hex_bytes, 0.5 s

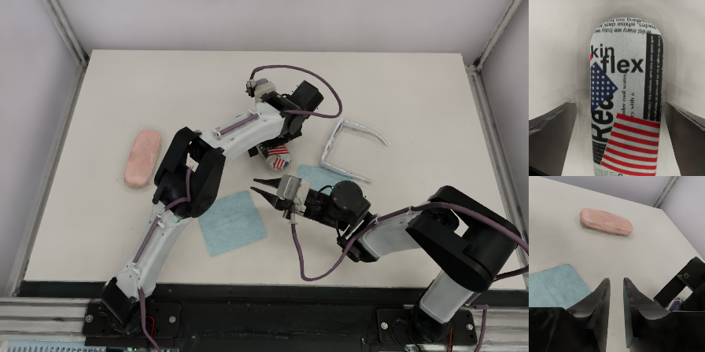R -22 784 422, -94 -8 34, 34 -41 85, 12. L -3 908 620, -33 78 54, 88 4 47, 85. Camera 938, -1 87 49, 100 1 0

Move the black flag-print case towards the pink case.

800800800800800800DBD8038057FF800800800000
